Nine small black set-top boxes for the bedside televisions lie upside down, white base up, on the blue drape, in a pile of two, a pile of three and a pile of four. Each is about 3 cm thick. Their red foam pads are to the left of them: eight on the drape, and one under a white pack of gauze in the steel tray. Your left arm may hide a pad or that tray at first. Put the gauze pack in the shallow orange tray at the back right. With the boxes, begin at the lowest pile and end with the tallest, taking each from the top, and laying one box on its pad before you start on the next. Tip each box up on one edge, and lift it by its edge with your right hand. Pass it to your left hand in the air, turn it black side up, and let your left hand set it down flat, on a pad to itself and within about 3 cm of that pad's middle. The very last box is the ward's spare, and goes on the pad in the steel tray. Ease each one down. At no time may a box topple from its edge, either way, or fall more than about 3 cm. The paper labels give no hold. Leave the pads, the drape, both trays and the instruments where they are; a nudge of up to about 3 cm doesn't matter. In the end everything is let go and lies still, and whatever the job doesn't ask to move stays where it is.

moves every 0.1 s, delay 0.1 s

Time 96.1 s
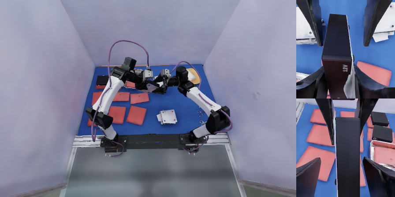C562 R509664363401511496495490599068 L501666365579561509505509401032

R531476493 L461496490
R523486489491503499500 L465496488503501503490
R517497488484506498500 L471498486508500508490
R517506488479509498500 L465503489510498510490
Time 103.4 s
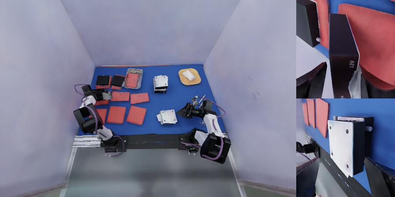C562 R561714334421545542552585505071 L396721382509575566509565424047

L502517473486500498514
L502518471485499498520
L501517471484499498511
L501516473485499497513
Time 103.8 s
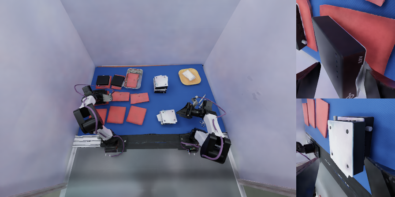C562 R561714334421545542552585505071 L397725377510581557509557418068

L501514474485499497506
L500497480492499498505
L500479485499500499500
L500461488505500500500
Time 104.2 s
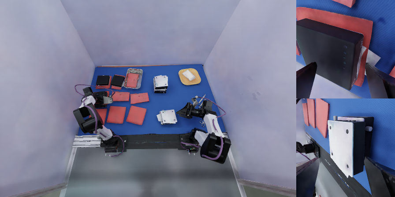C562 R561714334421545542552585505071 L398729370512587548510547412078

L500447488510500501500
L502455491509500500500
L519467496505502494493
L535479501501503488493
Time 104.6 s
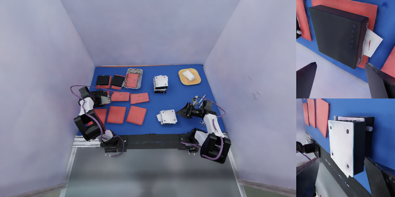C562 R561714334421545542551586505071 L396717368508583555509554416077

L544483503499504485495
L552483505500504483500
L554483504500503482500
L556485502500502481500
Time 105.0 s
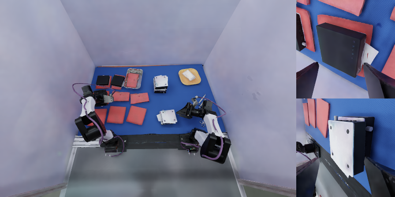C562 R561714334421545542551586505071 L406715369518583553510552415071

L545487501500501483500
L546489498499501483493
L547491496498501482493
L555493494497503481495
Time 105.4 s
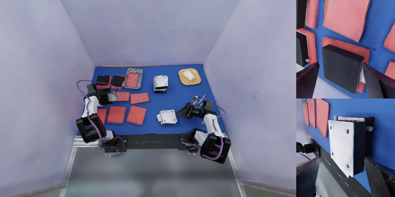C562 R561714334421545542551586505071 L418713371528580553513551415068

L547494493497502483500
L548497490496502482500
L548497489495502482500
L555497489495503481500
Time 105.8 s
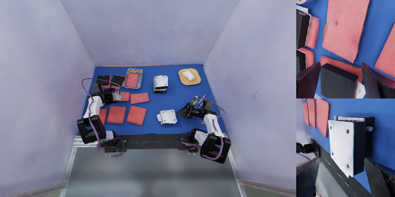C562 R561714334421545542551586505071 L430713370539577550516548414065

L546495492497503484500
L545494491497502483495
L546494489496502483495
L553494487496503481500
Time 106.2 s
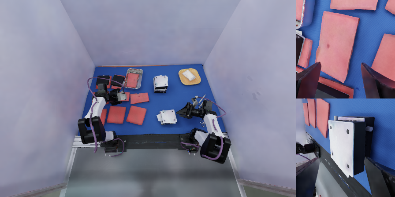C562 R561714334421545542551586505071 L442714368549574546519542411062

L545494489496503484500
L544493488496503483500
L544493488495503483500
L552494484494505482500
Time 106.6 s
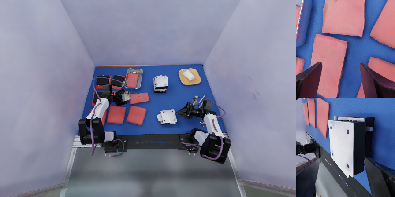C562 R561714334421545542551586506071 L455715366559570541520537409061

L544493485495504484500
R499503500 L543492485495504484495
R499506500 L543491484495504484495
R498509500 L550492481493505482500
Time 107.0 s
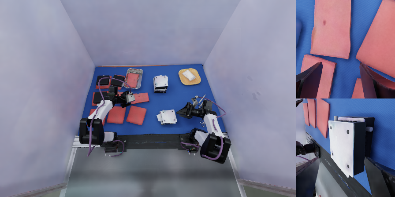C562 R561714334421545542551586506071 L466716362567565536520530407058

R498510499 L542491483494505485500
R496515497 L541491482494504484500
R495520495497500500500 L541491481493505484500
R494523495496500500500 L547493476492506483500
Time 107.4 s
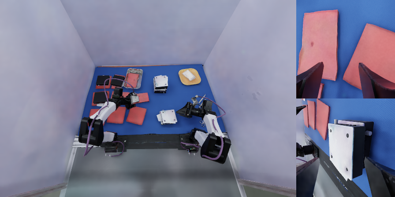C562 R561715336421544543552585508071 L478717358575559529519523405056

R496520496496500500500 L540491480493506485500
R497521497497501500500 L539491481493505485495
R497523497497502499500 L540492479492506485495
R495525496497501499500 L545495474491507485500
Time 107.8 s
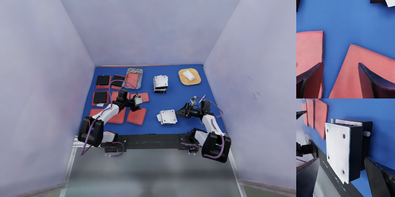C562 R559718335420543542551586509071 L489717353582552523517517403053

R496522496496501499500 L538496477491507487500
R498519498497502498500 L536496478491506488500
R499518498497503498500 L537496478490506487500
R499519497497502497500 L542497472489508486500
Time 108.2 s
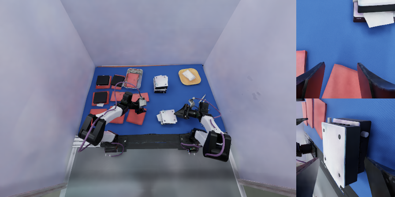C562 R558721335419542542549587509071 L500718347588545515512509401051

R499517497497502497500 L535497475490507488500
R501515498497502497500 L533497477491506489492
R501515497496503497500 L531495480493505489492
R502515496496503497500 L531497479493506489494
